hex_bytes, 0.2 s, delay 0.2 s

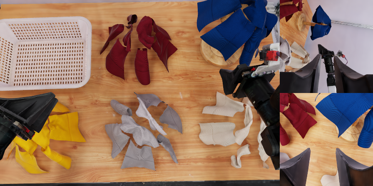R 248 588 238, -25 34 90, 97 12 23, 46. L -195 472 125, 44 22 87, 9 -98 20, 23. Camera 823, 0 96 28, 100 0 0

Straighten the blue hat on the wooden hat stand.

84492A85D6FE81C81778C801804801800800800B8B
